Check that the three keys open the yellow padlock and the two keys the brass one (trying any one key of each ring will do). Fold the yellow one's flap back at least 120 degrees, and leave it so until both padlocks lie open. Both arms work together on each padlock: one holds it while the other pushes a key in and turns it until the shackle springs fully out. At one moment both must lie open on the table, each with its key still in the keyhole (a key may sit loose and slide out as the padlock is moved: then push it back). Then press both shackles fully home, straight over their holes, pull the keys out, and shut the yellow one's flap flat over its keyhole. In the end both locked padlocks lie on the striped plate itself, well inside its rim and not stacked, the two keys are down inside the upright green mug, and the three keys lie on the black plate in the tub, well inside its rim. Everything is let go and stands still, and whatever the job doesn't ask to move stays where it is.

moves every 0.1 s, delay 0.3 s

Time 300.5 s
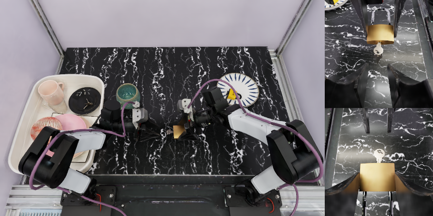C560 R508714348411545495499508600057 L492711348598519503503498400035

R502503499
R502504499
R502504499
R502504499
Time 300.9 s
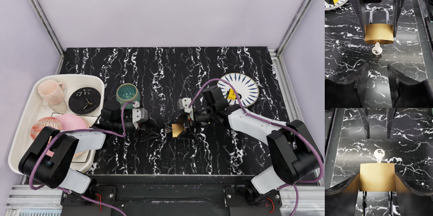C560 R507712348410543495498506600057 L492711348598519503503498400035

R502504499
R502504499
R502504499
R502504499
R502504499
R502504499
R502504499
R502503499
R501503500
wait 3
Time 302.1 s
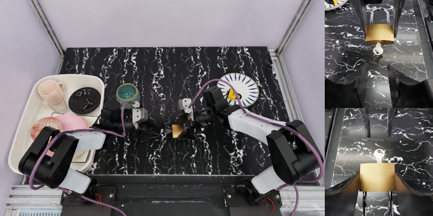C560 R507713348410543495498507600057 L492711348598519503503498400035

L507501501500501500500
L513501502499502500500
L516501503
L517500502499502499500
L512497502
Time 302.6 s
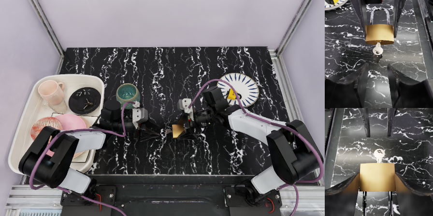C560 R507713348410544495498507600057 L492711348598520502503498400035

L510496503
L510495503
L511495503502500498500
L512496503
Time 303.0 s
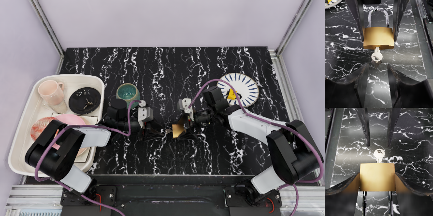C560 R507713348410544496498506600057 L496713348598520499500495400035

L511496503
L509495503
L506495502502499498500
L504495503502499498500
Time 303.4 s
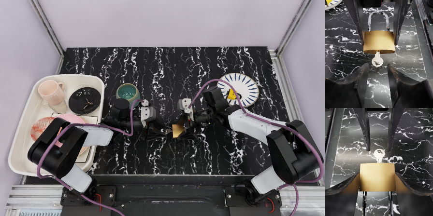C560 R507713348410544496498506600057 L499713348598520499500495400035

L503496502
L503496501
L502496501
L502497501
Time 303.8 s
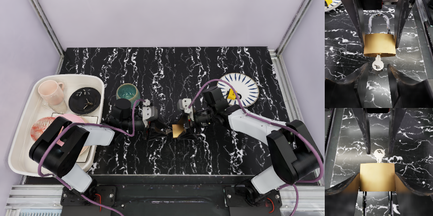C560 R507713348410544496498506600057 L500713349598520499500495400035

L501498501
hold
hold
hold
